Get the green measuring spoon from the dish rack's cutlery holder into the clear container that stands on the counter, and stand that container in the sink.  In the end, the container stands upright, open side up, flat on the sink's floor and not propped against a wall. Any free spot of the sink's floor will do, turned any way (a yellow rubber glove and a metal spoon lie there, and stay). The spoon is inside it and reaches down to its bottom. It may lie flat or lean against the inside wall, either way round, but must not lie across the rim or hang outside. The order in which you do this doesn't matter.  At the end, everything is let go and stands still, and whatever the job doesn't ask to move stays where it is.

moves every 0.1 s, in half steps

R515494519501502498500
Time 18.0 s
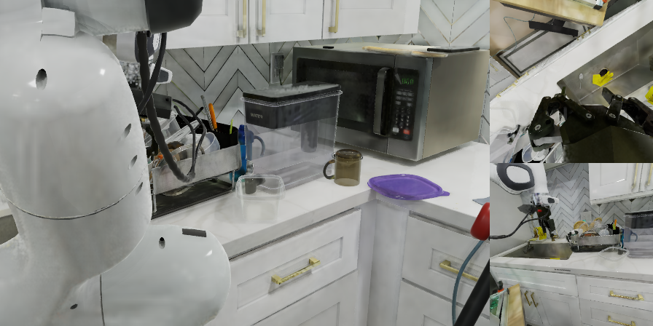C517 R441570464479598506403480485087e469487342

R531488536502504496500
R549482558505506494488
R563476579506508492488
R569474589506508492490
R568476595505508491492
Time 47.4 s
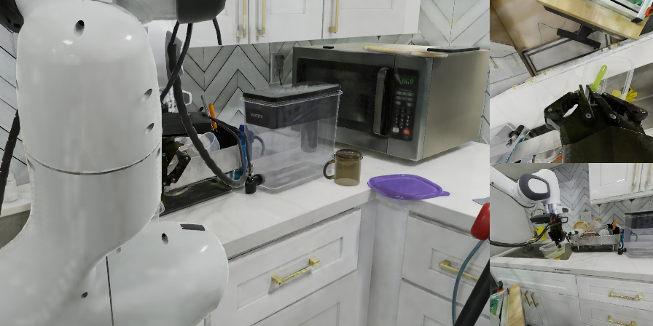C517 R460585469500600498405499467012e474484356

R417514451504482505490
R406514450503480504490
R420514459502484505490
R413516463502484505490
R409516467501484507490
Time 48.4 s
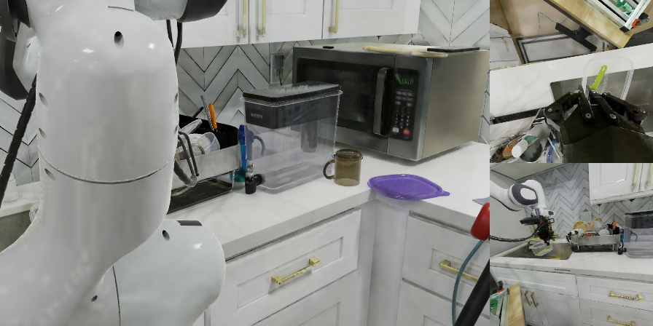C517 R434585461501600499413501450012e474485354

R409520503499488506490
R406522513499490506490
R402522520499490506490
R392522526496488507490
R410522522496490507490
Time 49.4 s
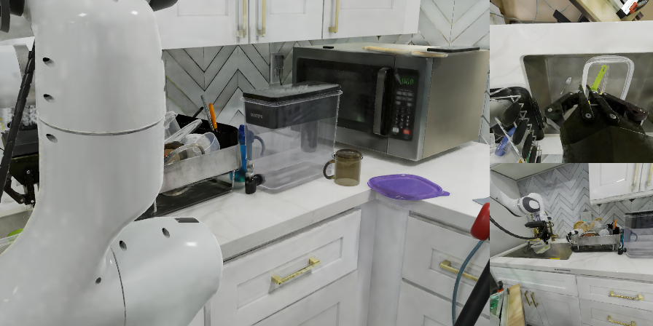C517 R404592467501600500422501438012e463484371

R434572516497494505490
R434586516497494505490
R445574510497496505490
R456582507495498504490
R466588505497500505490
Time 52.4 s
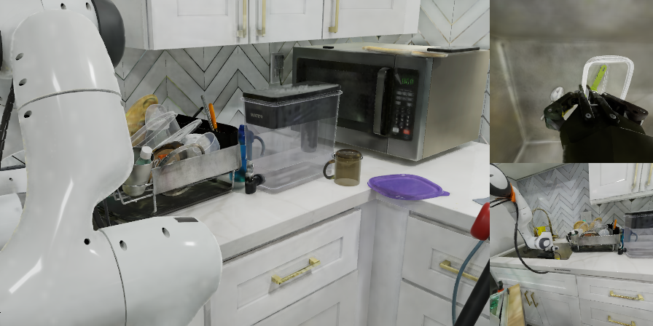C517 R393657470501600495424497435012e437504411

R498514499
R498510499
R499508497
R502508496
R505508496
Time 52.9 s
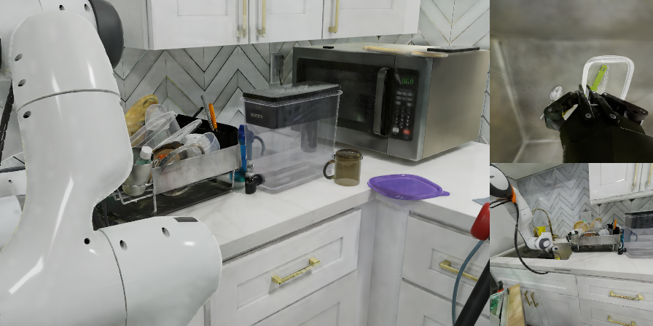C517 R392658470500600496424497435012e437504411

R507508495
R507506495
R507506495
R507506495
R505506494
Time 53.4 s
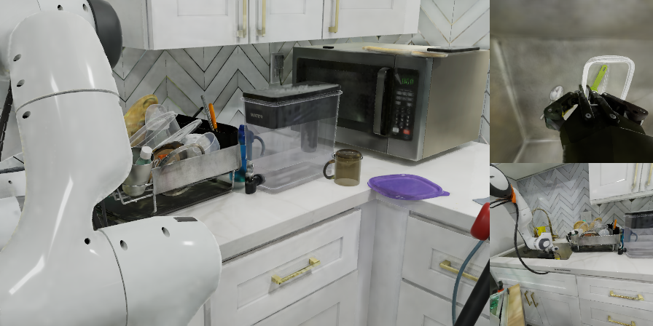C517 R392658470500600496423498436012e436504411

R505506494498498499524
R505506494498498499524
R505506494498498499524
R504500497500500500515
R502492501500500500506
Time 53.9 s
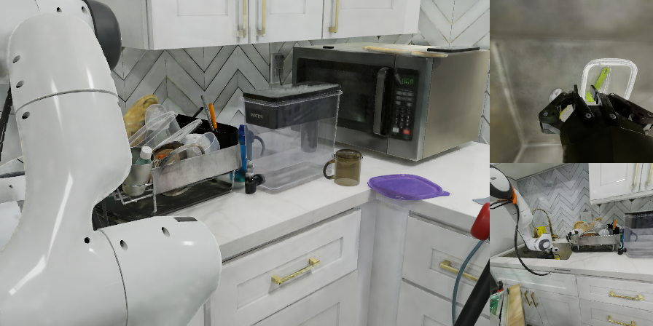C517 R393660469501600495424498436035e436505412

R501488503
R499488502
R499488502
R499488502
R500492500
R501494498
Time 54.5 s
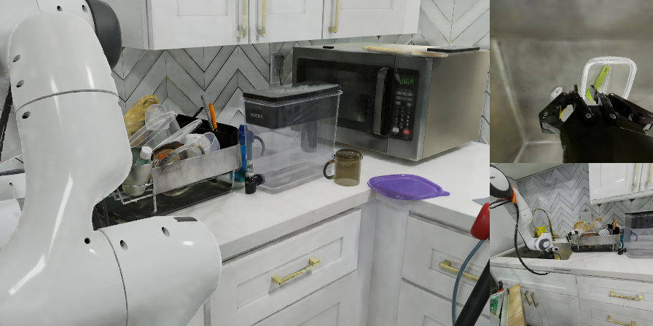C517 R393659470500600496424498436035e436505411

R502498496
R503474495
R503450495
R503412495500500500511
R503384495501500498511
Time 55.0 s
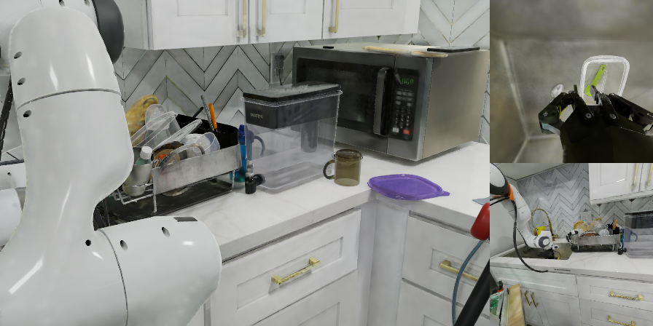C517 R392652471500600496424498435041e438501408

R505360491503500499522
R508346488503500499513
R511342488503500499525
R514342487503502499515
R513348488503502499524
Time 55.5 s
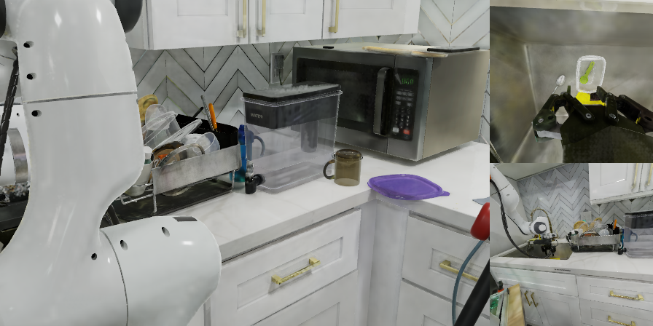C517 R392624471499600498424498435070e448490393

R510358489503502499517
R509388491503502499514
R505416494504502497505
R503454499
R502482501
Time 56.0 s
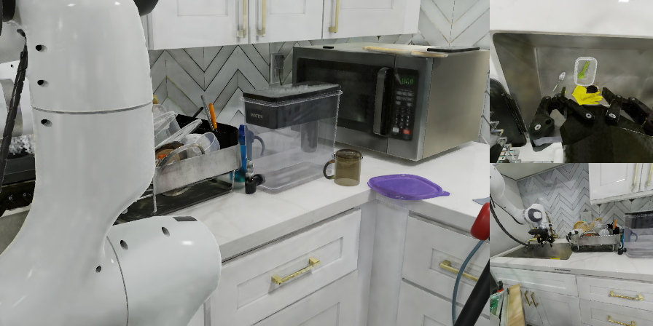C517 R393605469498600500424499434087e456486381

R502498505
R502506505
R502506505
R502506505
R501506507
R501504507
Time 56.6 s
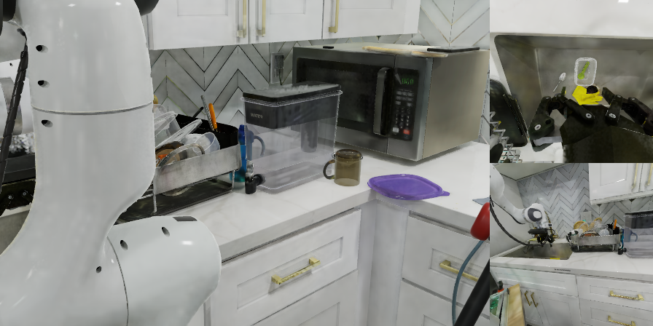C517 R393604469499600500424499435087e456485381

R500504509
R498502508
R498500508
R499498506
R500498504
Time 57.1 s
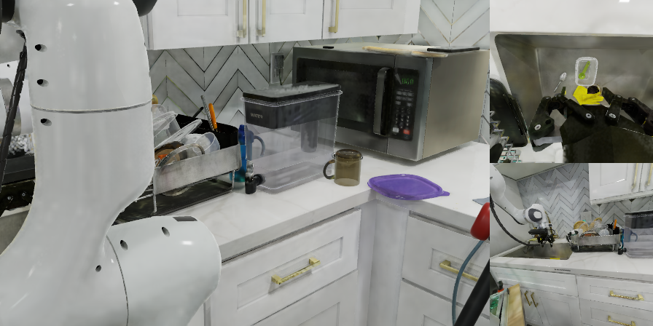C517 R393605470500600500424500435087e455486382

R504498502
hold
hold
hold
hold
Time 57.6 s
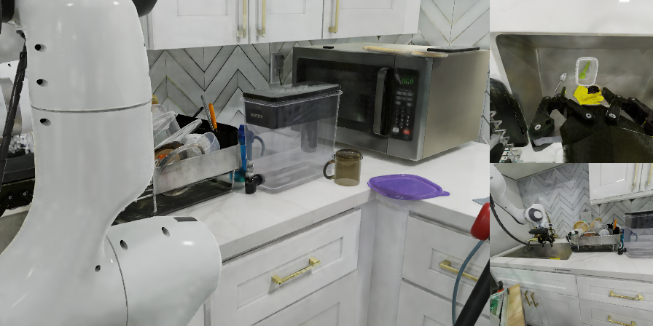C517 R393605470500600500423500436087e455486382

hold
hold
hold
hold
hold
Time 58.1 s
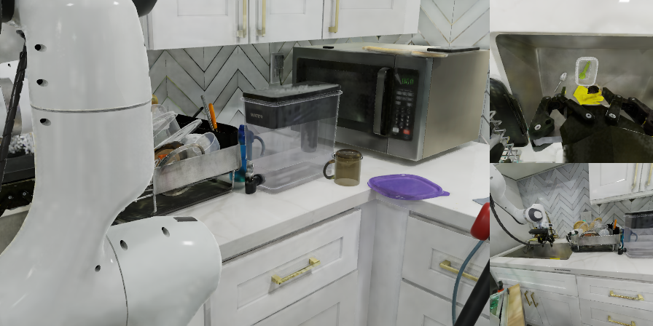C517 R393605470500600500423500436087e455486382

hold
hold
hold
hold
hold
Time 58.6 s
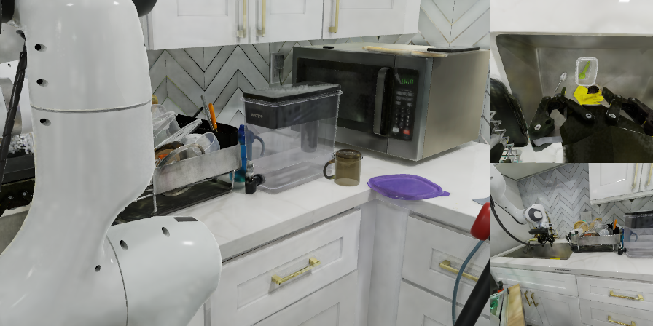C517 R393605470500600500423500436087e455486382

done
